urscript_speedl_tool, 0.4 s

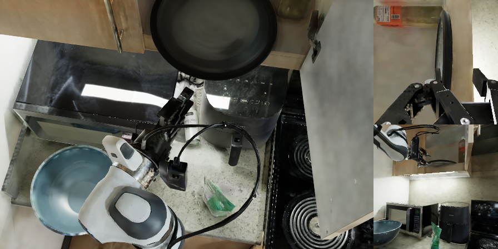R 2 880 430, 55 1 83, 0 100 -1, 48. Camera 1532, 0 92 39, 100 0 0

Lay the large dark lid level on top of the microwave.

speedl(in_tool([0.000, 0.000, 0.000, 0.00, 0.00, 0.00]), a=5)
rq_move(115)
